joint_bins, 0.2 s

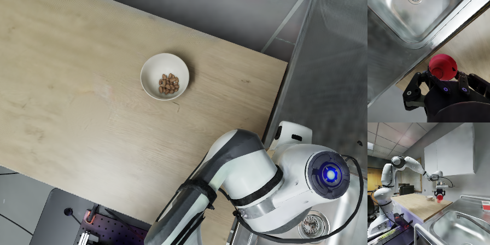R joints -31 10 -3 -113 5 125 -83, 502 -322 129, 5 5 -100, -72 69 0, 70. Camera 437 -127 869, 13 4 -99, 33 -95 0

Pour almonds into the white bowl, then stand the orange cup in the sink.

129 134 123 136 109 123 139 86
